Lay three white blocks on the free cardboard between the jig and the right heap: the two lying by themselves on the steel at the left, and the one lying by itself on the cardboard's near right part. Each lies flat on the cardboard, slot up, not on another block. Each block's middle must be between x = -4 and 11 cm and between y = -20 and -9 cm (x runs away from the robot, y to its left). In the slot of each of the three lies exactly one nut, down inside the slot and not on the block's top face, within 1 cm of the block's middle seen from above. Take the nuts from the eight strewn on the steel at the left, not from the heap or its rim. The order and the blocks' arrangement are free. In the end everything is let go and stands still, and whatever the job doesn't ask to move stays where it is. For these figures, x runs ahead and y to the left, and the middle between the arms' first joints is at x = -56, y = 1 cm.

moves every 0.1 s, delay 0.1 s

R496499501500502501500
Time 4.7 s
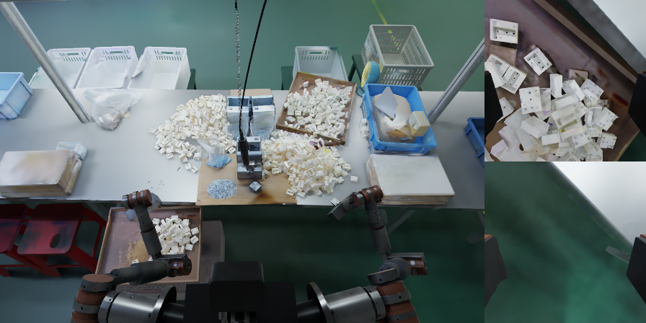C556 R610822397500596528577482562072e646797327 L387819398501595531578480559072e417801327

R492497501500505502500 L501502499
R483493503500511503500 L501502499
R475491504500515505500
R468488506501518506500e471502518
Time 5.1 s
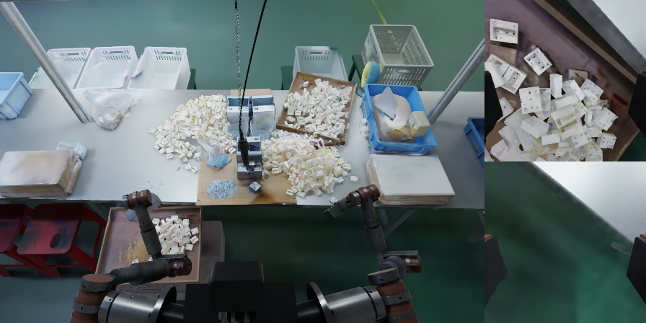C556 R606820398502596528585484551072e640798330 L387819398501595531578480559072e417801327

R465486506501521506500e468500520
R464485507501521506500
R463486507502522507500
R461487508502521507500
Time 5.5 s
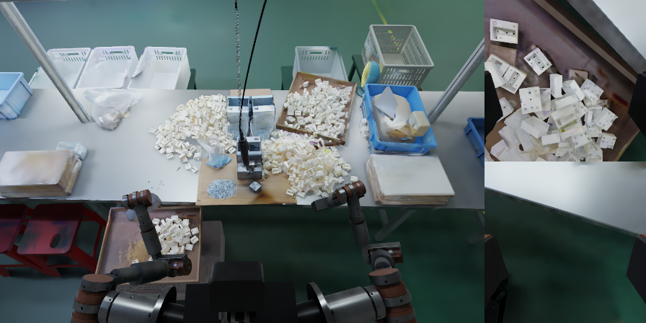C556 R592815401503595530598491519072e625799337 L387819398501595531578480559072e417801327

R460488509501520506500e462494517
R458490513501519505473e462491518
R458492517502518503473
R456494518502516501492
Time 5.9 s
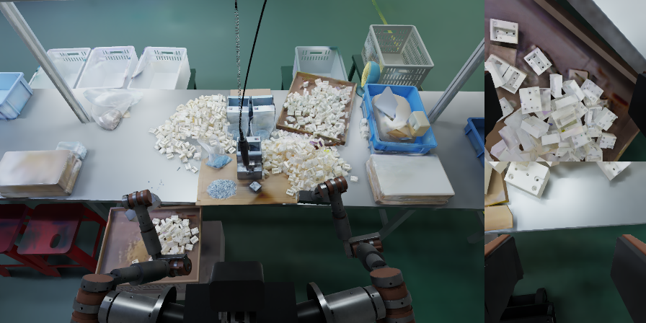C556 R576811405506595531599498486050e608797343 L387819398501595531578480559072e417801327

R456496519502514501500
R462497517501512501500
R469498513501509500500
R477504512501506500500
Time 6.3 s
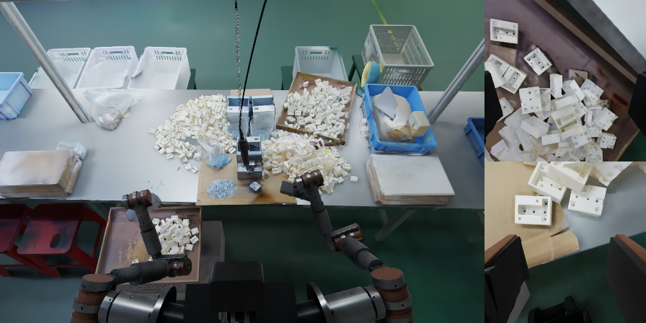C556 R560810413513594532594499465046e590793347 L387819398501595531578480559072e417801327

R483510510500505501500
R491511505
R497510502
R499505501
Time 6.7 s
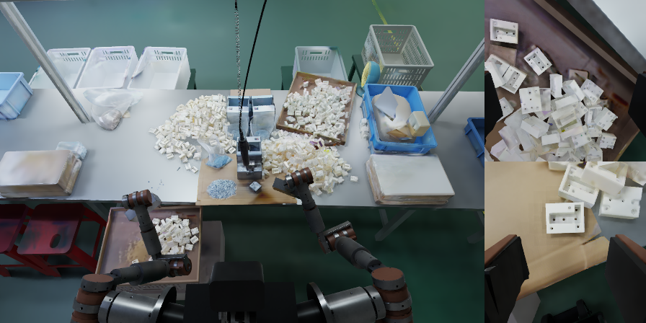C556 R554813417514594533591501459046e584791347 L387819398501595531578480559072e417801327

hold
R498500499
R498500499
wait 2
R501506502500499500500
R502513504
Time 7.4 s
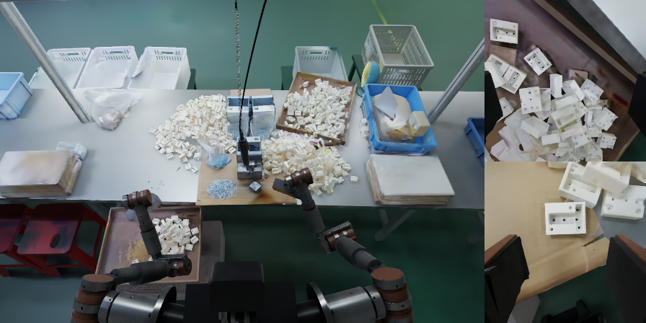C556 R554814418514594533591501459046e584792346 L387819398501595531578480559072e417801327

R502516504499498500500
R502517504
R502515502500499499500
R501512501
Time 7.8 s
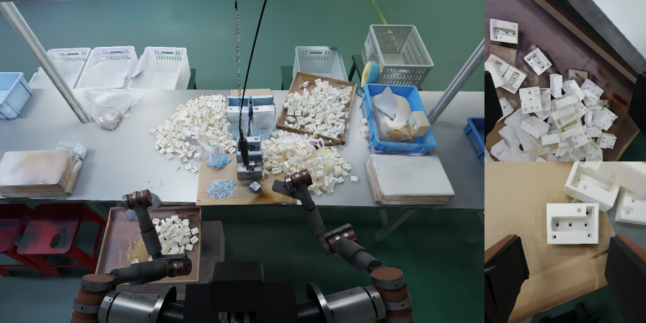C556 R554821420513594533592501462046e585793345 L387819398501595531578480559072e417801327

R501509501
R500507500
R500504500500500501485
R500501499500500501485
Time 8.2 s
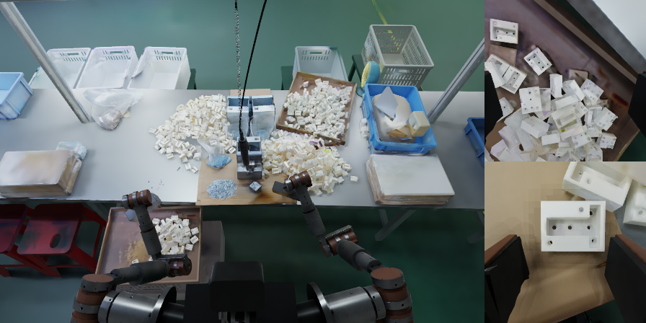C556 R554824420513594533593500462041e586795344 L387819398501595531578480559072e417801327

R500500499500500500495
hold
hold
hold
R500500500500500500506
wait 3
R499494501
R497488501
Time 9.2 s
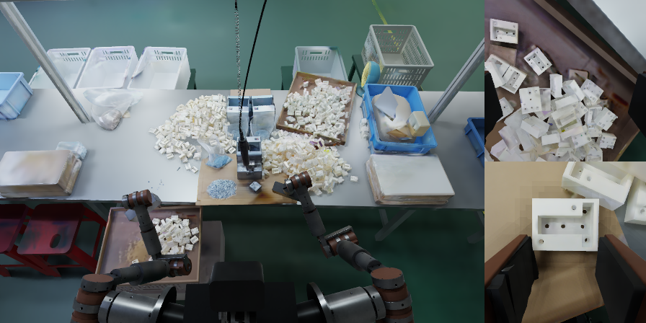C556 R554824420513594532593500462035e586795344 L387819398501595531578480559072e417801327

R494488503500505500500
R491489505500509500500
R488493506500511500500
R486498506500514500500
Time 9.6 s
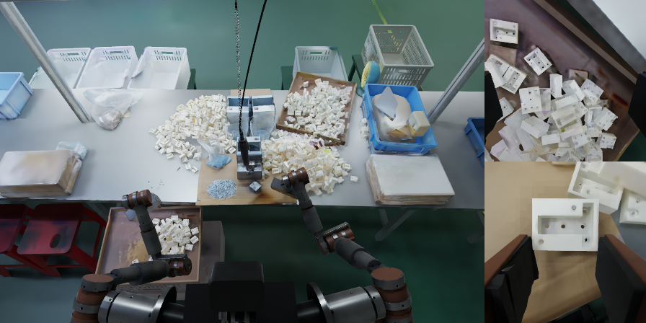C556 R553820421517594531588500453035e581791346 L387819398501595531578480559072e417801327

R486499506500515500500
R486498506500515500500
R485499506500514500500
R485499506500514500500
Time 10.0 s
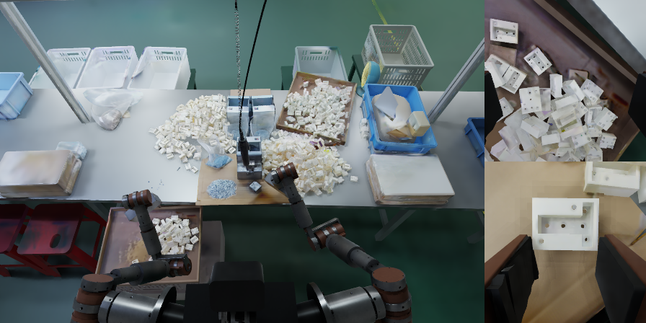C556 R547820424524594526575500434035e571785348 L387819398501595531578480559072e417801327

R486499505500514500500
R487498506500514501500e489478512
R490502504500510501500e496483512
R494503504500506499500
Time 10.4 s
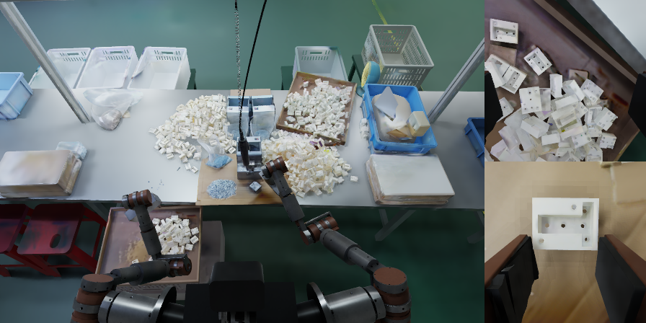C556 R541820426527594521559501419035e564777351 L387819398501595531578480559072e417801327

R497508502500503499500
R499511500
R500508499
R500505500e508500505
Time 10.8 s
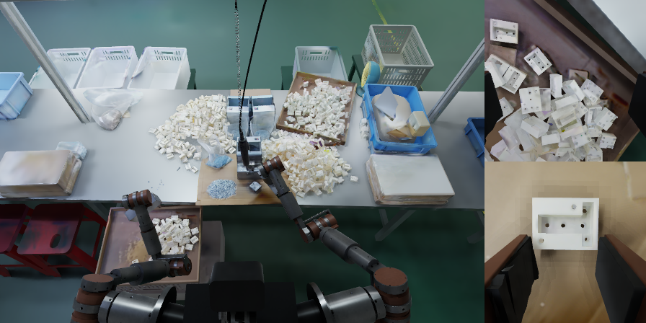C556 R540823427529593520555501417035e564775352 L387819398501595531578480559072e417801327

R500502500500500500514e508499505
R501500500500500500511
hold
hold
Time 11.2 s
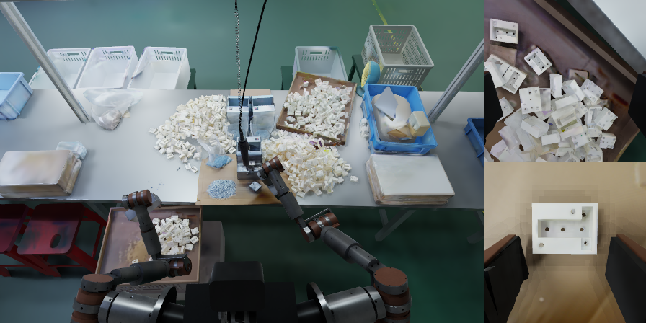C556 R539824427528594520556501417046e565775353 L387819398501595531578480559072e417801327

hold
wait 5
R498494499 L499498503500502501460
R496488498 L498497505500505502460
R497481495499497501495 L497494512500510503468
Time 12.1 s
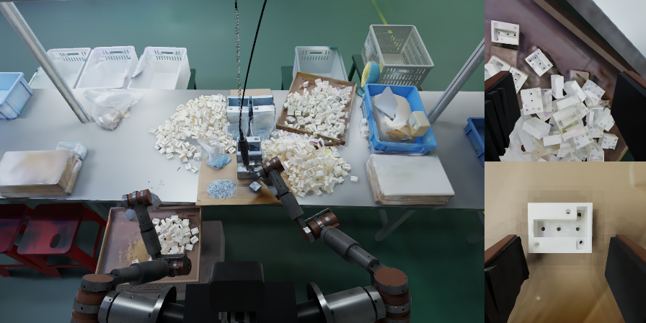C556 R539823426529594519555500417046e565775353 L387819398500595531579481558044e415801328

R499475491499494501495 L495492518500515505483e470500515
R506482490499490502491 L493489524500518507494e463498519
R511490489498486503491e528515502 L491487527500521508500
R517494486498483502491e534518502 L491486526501520507500
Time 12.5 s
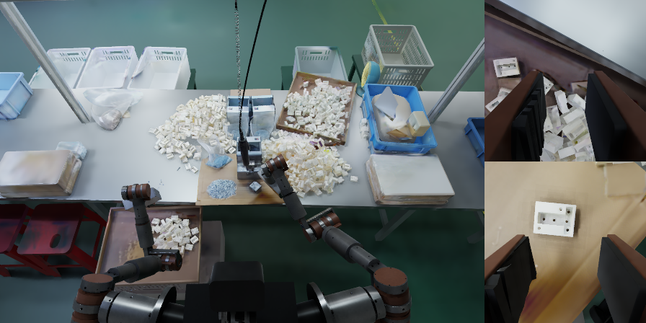C556 R540814422523595521565500424036e569777353 L385815407500595530593488536021e404800334

R520494485498481502491 L493487525500519507500
R517496487498485502491 L494492523500516506500
R514496490498488502491 L494496523500513504500
R509497493498492502495 L496504522500508503500
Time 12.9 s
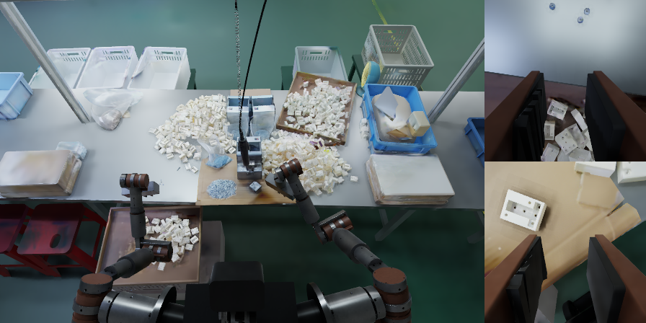C556 R546812416515596522583500444023e581783354 L382811418500595530600497509021e395796342

R506499496499496501500 L498509523500504502500
R502500498 L499509515
L499506508
L500503504
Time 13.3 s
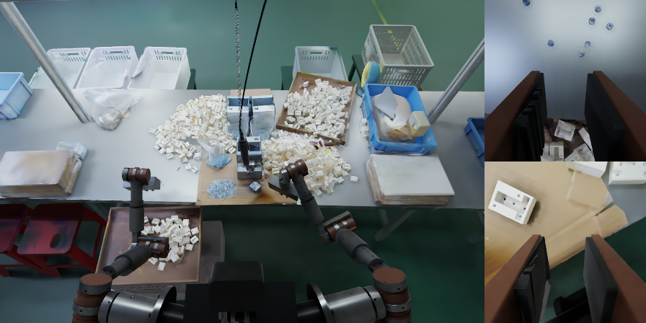C556 R549811414513597522586500449021e584784354 L381814426499595530600500503021e391793345

hold
hold
hold
L499501503500502500500
L499503506499504500500
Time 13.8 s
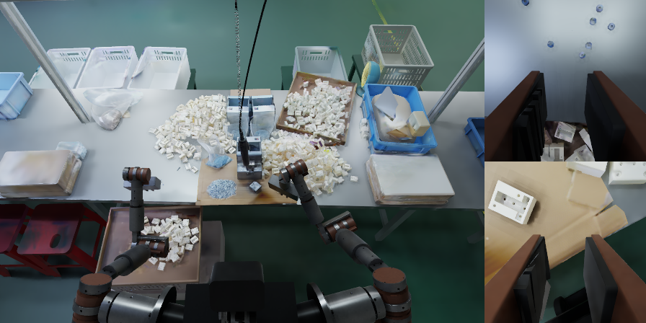C556 R549811414513597522586500449020e584784354 L381815426499596529600500502021e391793346

L497506513496509500500
L495508519495512501500
L493508519496511501500
L494509517496511501500
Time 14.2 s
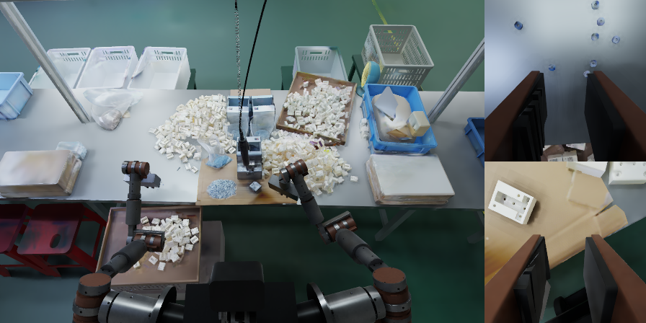C556 R549811414513597522586500449020e584784354 L380818432503597524599500488021e386788350

L496514513496508501500
L497518509497505500500
L499514504
L500509500
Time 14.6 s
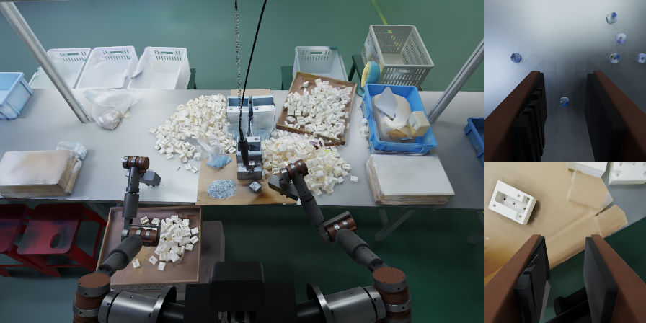C556 R549811414513597522586500449020e584784354 L378824438505598519597500477021e382784353

L500505499
hold
hold
hold
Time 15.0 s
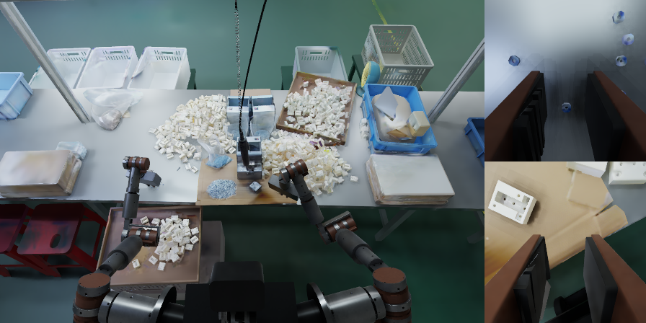C556 R549811414513597522586500449020e584784354 L378825438505598519597500477021e382784353

L500502500500502500500
L500504499500504500500
L500505498500503500500
L500506498500503500500
L500505499
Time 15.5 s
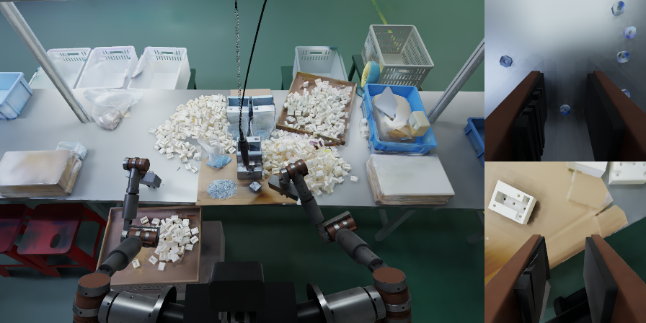C556 R549811414513597522586500449020e584784354 L378827437506598519596500472021e382785353

L500504499
L500502500
L500502500
hold
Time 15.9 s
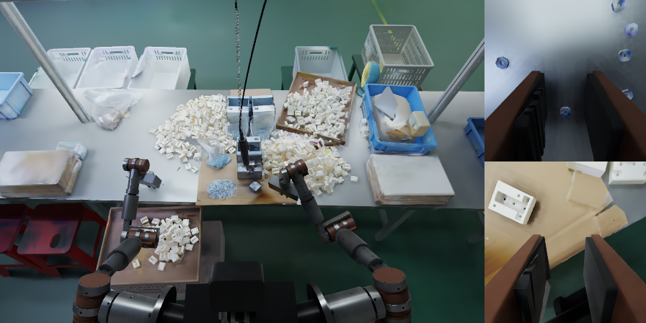C556 R549811414513597522586500449020e584784354 L378828437506598519596500471020e381785352

L501502498
L500499499500500500486
L500501500500500500486
hold
hold
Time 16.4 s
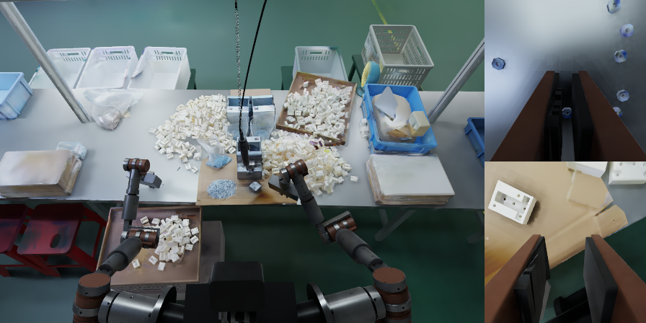C556 R549811414513597522586500449020e584784354 L379828437506598519596500471006e381785352

hold
hold
L500500500500500500507
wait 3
L500495499
L500489499
L503484500
L506480500
L517486498501501500500
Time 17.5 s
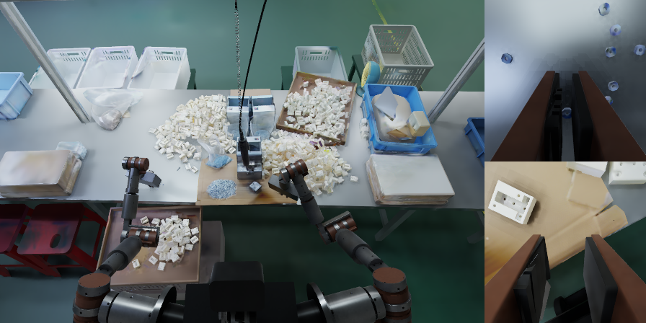C556 R549811414513597522586500449020e584784354 L379824437506598519596500471006e382785353

L528494496502502499500
L543496492502504499500
L555495489502505499500
L560495489503505498500
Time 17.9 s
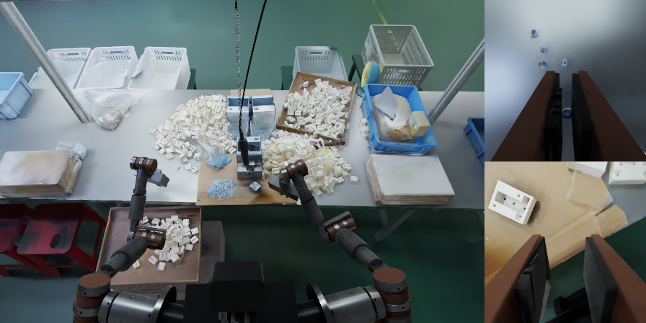C556 R549811414513597522586500449020e584784354 L394819435508597522594500467006e390786352

L562495489503505498500
L562495488502505499500
L562494488502505499500
L562494488503505498500
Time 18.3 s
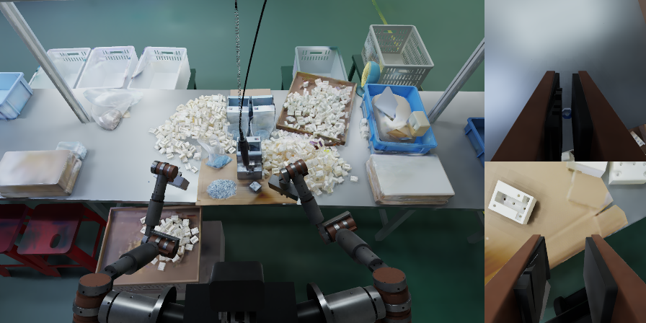C556 R549811414513597522586500449020e584784354 L420817431511596525592499460005e404789349

L562494488503505498500e519501494
L563494488502506498500e514499498
L561494488502506499500
L561494488503505499500
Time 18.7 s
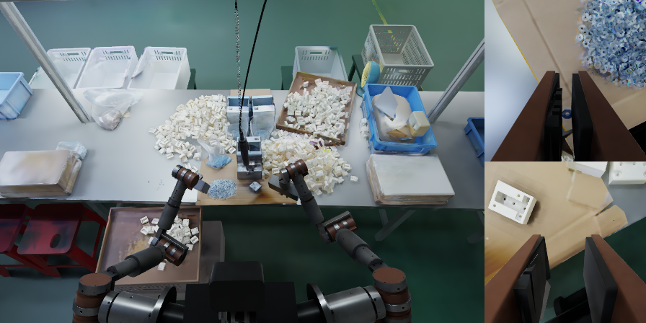C556 R549811414513597522586500449020e584784354 L447814426516595527588499453005e414789346

L562494488503505499500e516494500
L561494487502505499500e511491505
L559495488503506499500
L558500491503503499500
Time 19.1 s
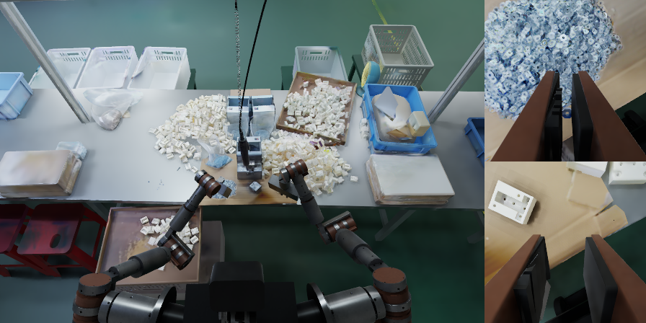C556 R549811414513597522586500449020e584784354 L474812421519594530585499447005e422786346

L556507491502500498500
L546511493502498498500e509492503
L537515495502497499500e502492507
L523517499502498501500
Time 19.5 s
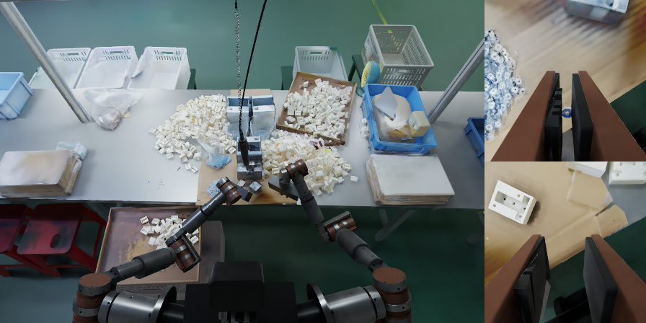C556 R549811414513597522586500449020e584784354 L497816418522592533585498448005e430782345

L515517498501498500500
L507515498e491500507
L502515499e485499512
L498510502
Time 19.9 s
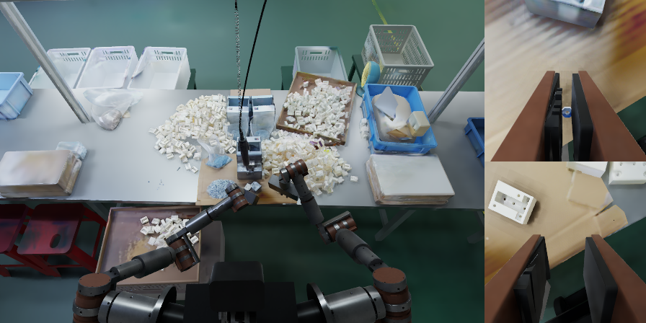C556 R549811414513597522586500449020e584784354 L503822417522591535587499450005e430781347

L499504500
L500501500500500500514e493497507
L500500500500500500514e493496508
hold
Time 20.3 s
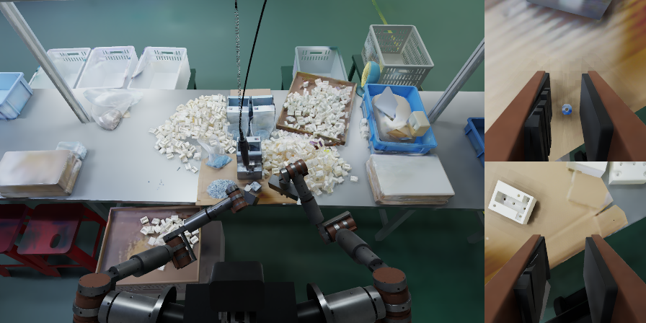C556 R549811414513597522586500449020e584784354 L503824417521591535586499450017e427781349

hold
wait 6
L499493500
L499487500
L491480501499502501500e487488517
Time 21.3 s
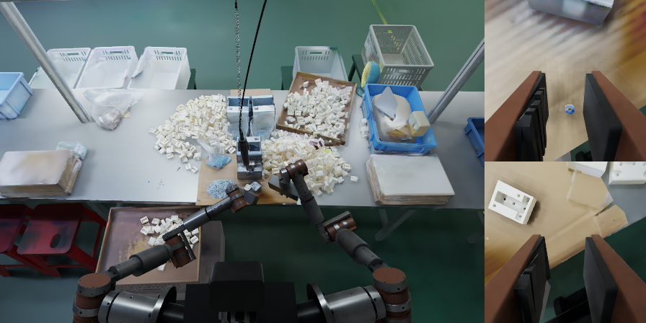C556 R549811414513597522586500449020e584784354 L503822418521591535586499450019e426780351

L483475502498503501500e479485523
L470478506498503502500
L462484505497503502500
R494501501 L458490507497498501500
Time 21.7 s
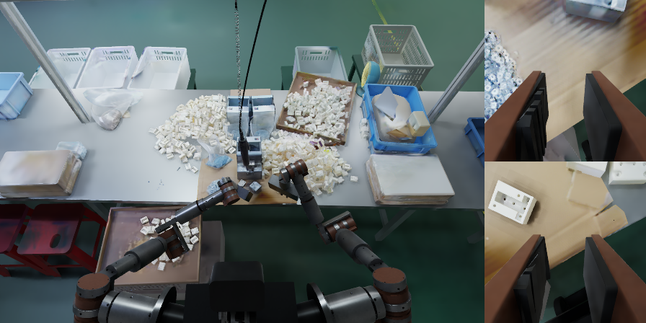C556 R549811414513597522586500449020e584784354 L493813418521593531584499446019e418776357

R488502501 L457495509498493501500e470500509
R475503501 L455500511498489501500e470502506
R463505503499501501500 L451503513498486500500
R452506503 L451504513498484500500
